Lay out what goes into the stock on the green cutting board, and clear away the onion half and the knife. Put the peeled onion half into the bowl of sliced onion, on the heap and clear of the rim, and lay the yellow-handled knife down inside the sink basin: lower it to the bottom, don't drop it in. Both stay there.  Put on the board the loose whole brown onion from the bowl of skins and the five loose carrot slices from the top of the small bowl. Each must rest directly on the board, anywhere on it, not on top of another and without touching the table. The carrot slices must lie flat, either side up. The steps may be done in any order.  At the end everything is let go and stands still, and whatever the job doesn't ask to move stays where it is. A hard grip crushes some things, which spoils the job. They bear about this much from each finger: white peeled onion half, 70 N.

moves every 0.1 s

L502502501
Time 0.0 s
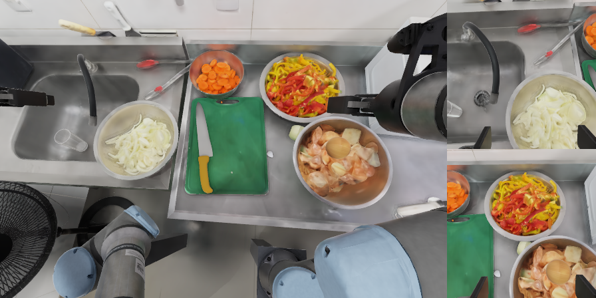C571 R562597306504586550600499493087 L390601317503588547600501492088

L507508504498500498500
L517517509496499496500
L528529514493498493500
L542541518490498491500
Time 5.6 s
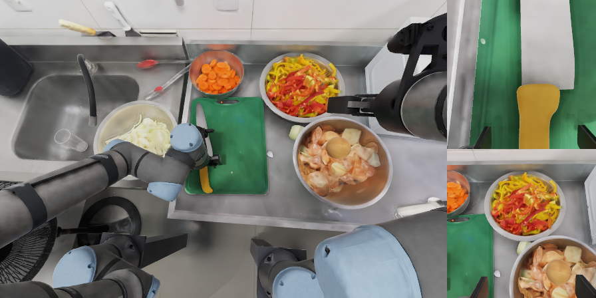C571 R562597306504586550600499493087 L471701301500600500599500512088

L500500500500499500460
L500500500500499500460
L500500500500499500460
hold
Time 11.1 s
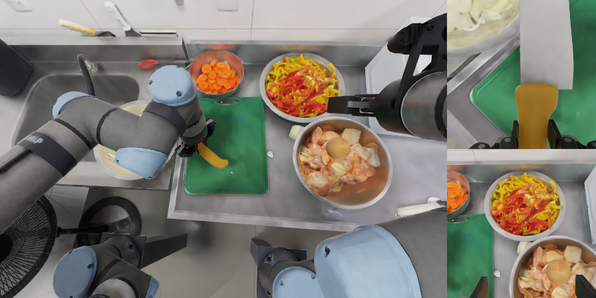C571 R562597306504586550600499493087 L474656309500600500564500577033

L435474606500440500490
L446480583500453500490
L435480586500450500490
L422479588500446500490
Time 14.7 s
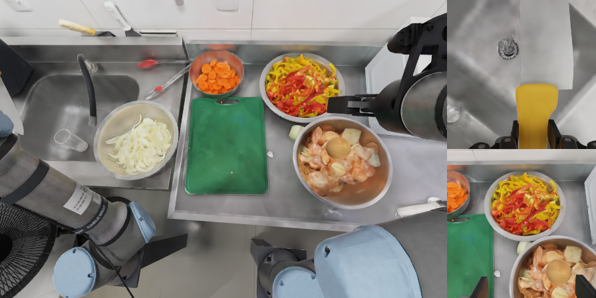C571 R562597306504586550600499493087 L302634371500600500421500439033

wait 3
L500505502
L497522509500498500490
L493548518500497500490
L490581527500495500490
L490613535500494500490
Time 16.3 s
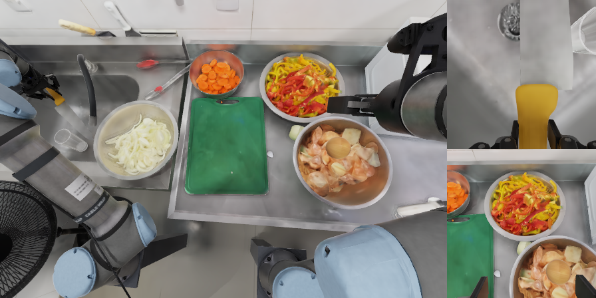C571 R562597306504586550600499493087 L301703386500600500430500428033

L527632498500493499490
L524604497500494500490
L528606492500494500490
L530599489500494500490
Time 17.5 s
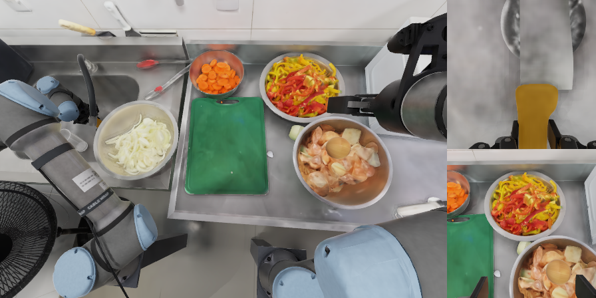C571 R562597306504586550600499493087 L313752381500600500437500422033

hold
L499498501
L499497501
L498497501
L498497501
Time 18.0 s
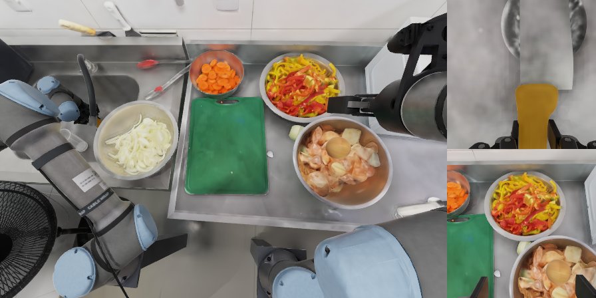C571 R562597306504586550600499493087 L314753381500600500437500422033

L498497501
L498498501
hold
hold
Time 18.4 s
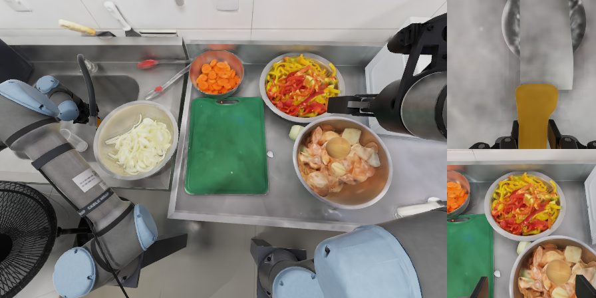C571 R562597306504586550600499493087 L313752382500600500437500422033

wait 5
L501503500
L501506500
L501508500
L501510499
L501508499
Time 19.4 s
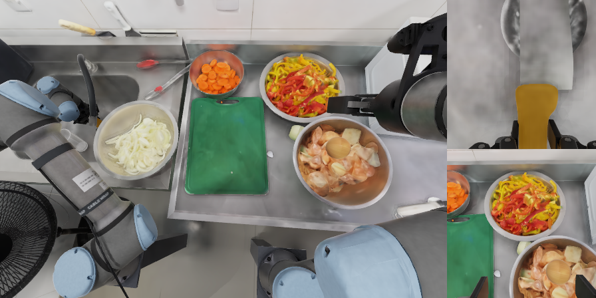C571 R562597306504586550600499493087 L313753382500600500437500422033

L501507499
L501506500
L501504500500500499540
L501503500500500500540
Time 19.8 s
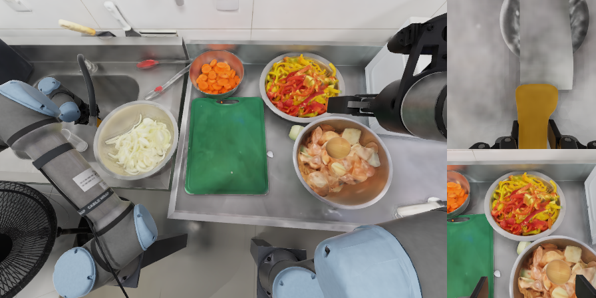C571 R562597306504586550600499493087 L313754382500600500437500422033

L501496500500500500540
L501489500499500500540
L501488499499500500540
L501488499499500500531
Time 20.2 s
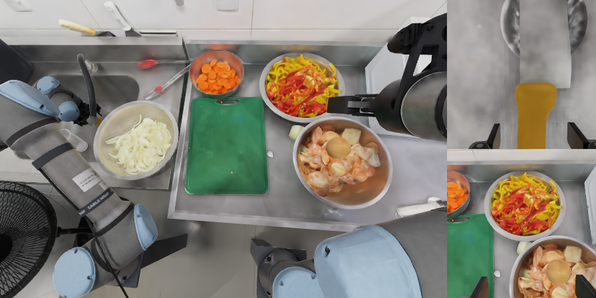C571 R562597306504586550600499493087 L313752382500600500437500422072

L501492499500500500517
L501495500500500500515
L502498500500500499505
hold
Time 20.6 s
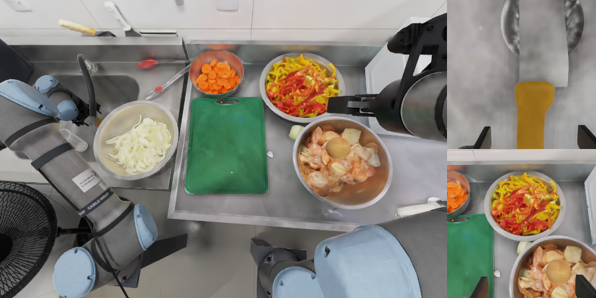C571 R562597306504586550600499493087 L313751382500600500437500422088

hold
hold
hold
hold
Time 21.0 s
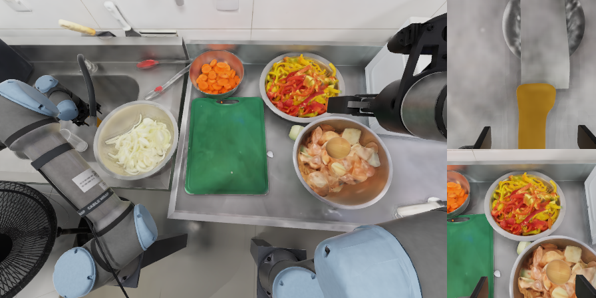C571 R562597306504586550600499493087 L314751382501600500437500422088

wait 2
L496490501
L488462503500503501500
L477422505500506501500
L468376504500509501500
L473390502500508500500
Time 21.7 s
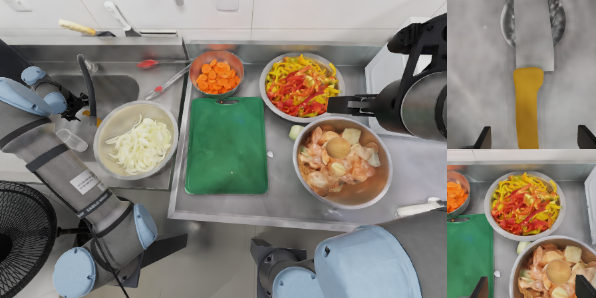C571 R562597306504586550600499493087 L309735383500600500434500425088

L472360495500510500500
L481394494500508500500
L482366486500510500500
L488397487500507500500
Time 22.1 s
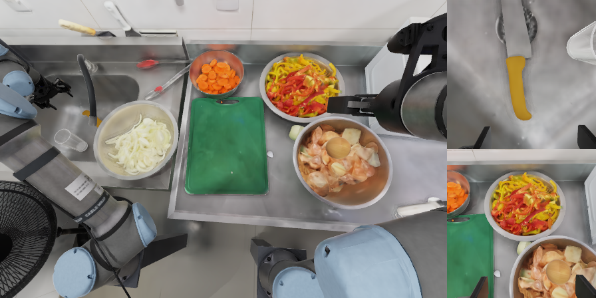C571 R562597306504586550600499493087 L303705382500600500429500430088

L491372478500509500500
L496360470500510500500
L498386473500508500500
L502389470500508500500
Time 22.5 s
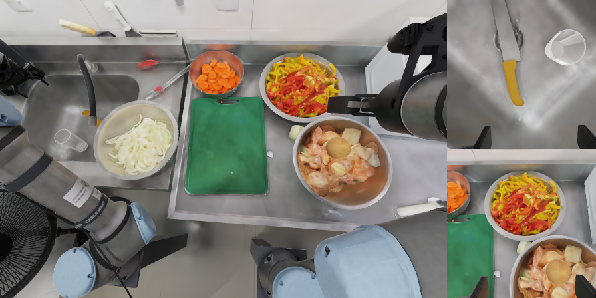C571 R562597306504586550600499493087 L301678377500600500424500435088

L504414474500506500500
L504440481500504500500
L503462488
L502480493
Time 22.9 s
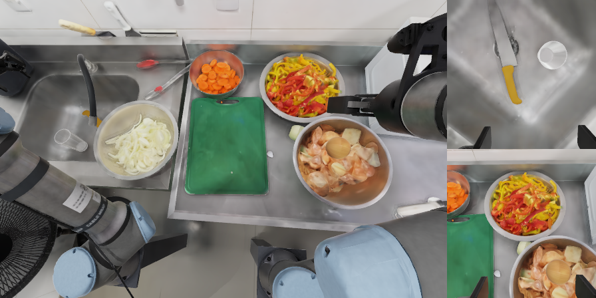C571 R562597306504586550600499493087 L302659371500600500421500438088

L501491497
L500496498
hold
hold
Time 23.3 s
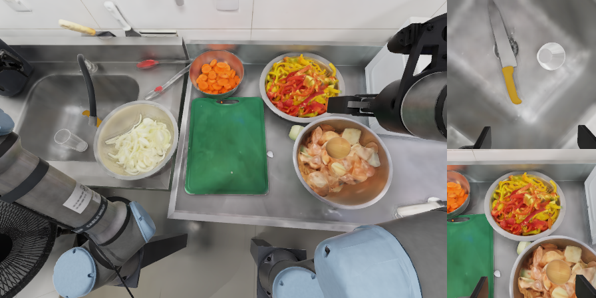C571 R562597306504586550600499493087 L302657371500600500421500439088

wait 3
R500501501
R499505502499502500500
R497511505497504500500
R496519509495506500500
R494527512493509500500
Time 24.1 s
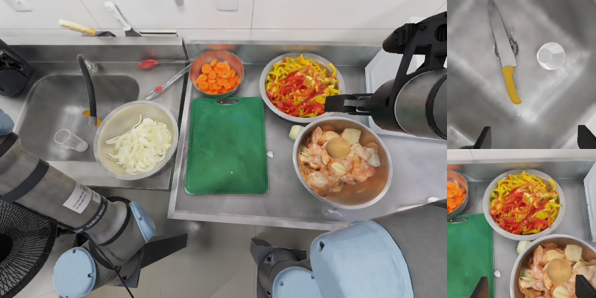C571 R561599307505587548600499490087 L302657371500600500421500439088

R492535515492512500500
R489543517491514500500
R487550518490517499500
R485556519489519497500
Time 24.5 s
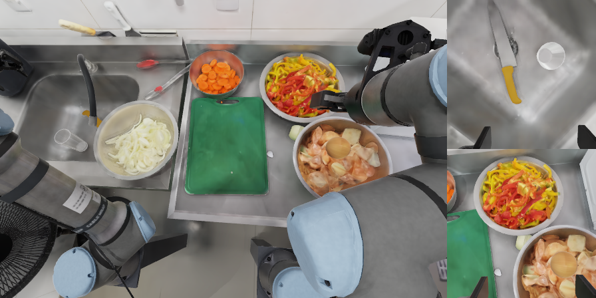C571 R559607310509590542598499481087 L302657371500600500421500439088

R484561519488521496500
R483565518489523494500
R482568517490524492500
R481571515491525489500
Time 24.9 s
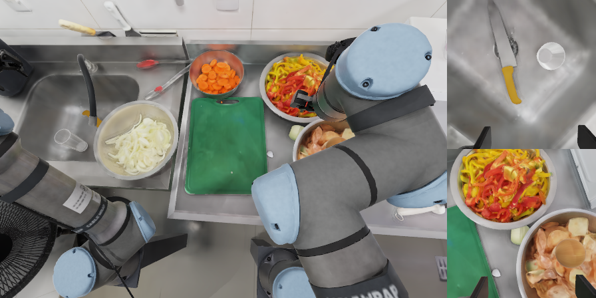C571 R555624316521593530592492462087 L302657371500600500421500439088

R480572513493526487500
R479573511495526485500
R479572508497526483500
R480571506500525481500
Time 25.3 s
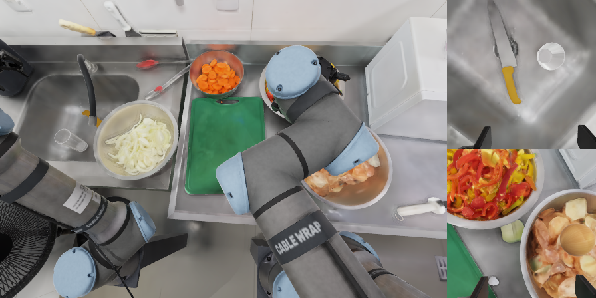C571 R550639318535592520582481446087 L302657371500600500421500438088

R480569504503524479500
R481567502506522477500
R482564501509520476500
R482560500512517476500
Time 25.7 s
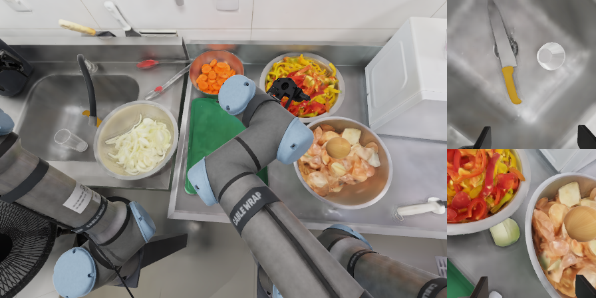C571 R545658319556582513563469429087 L302657371500600500421500438088

R483556499515515476500
R484552498517512476500
R484548498519510477500
R485544498521507478500
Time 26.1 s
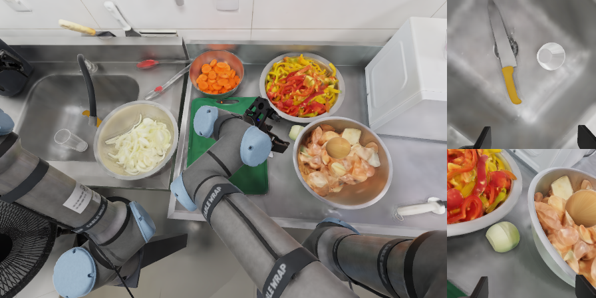C571 R541669319570569514549467419087 L302657371500600500421500438088

R485540498522504480500
R485537498523502481500
R485533498523499483500
R486530499523498485500
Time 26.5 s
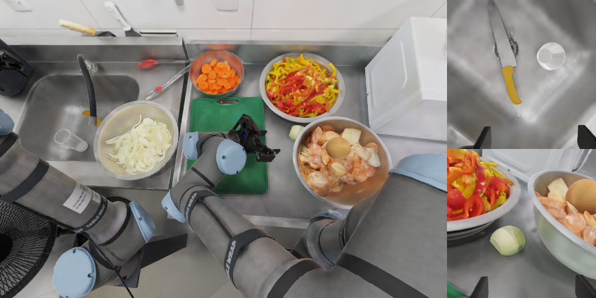C571 R537680319582551524540477411087 L302657371500600500421500438088

R486526499522496487500
R487523499521495489500
R488520499519494491500
R489517499518494492500
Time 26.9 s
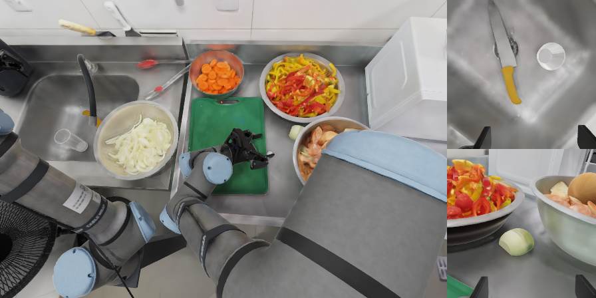C571 R534686318586538535542489410087 L302657371500600500421500438088

R490515500515494494500
R492512500513495495500
R493510500510495497500
R495507500507496498500
